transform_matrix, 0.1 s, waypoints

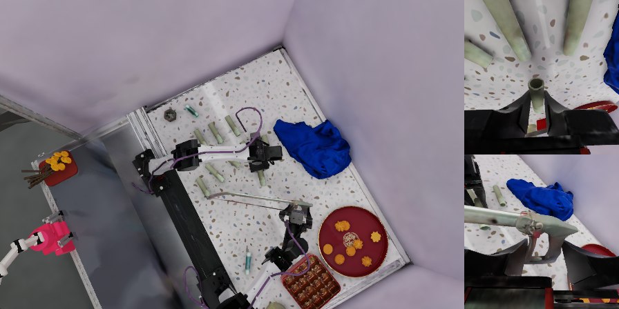R 440 -162 166, 73 63 -26, 68 -67 28, 69. L 405 55 70, 9 -4 -99, 94 -33 10, 25. Camera 219 -13 1434, 9 13 -99, 84 -54 0
right matrix: -0.006 0.683 0.730 0.440 0.380 -0.674 0.634 -0.162 0.925 0.281 -0.256 0.166; gripper: 0.069
left matrix: 0.328 0.940 0.093 0.405 0.945 -0.326 -0.038 0.055 -0.006 0.100 -0.995 0.070; gripper: 0.025

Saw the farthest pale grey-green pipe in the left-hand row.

right matrix: 0.319 0.560 0.765 0.400 0.461 -0.796 0.391 -0.183 0.828 0.228 -0.512 0.164; gripper: 0.030
left matrix: 0.339 0.934 0.115 0.426 0.941 -0.336 -0.044 0.122 -0.002 0.123 -0.992 0.085; gripper: 0.000
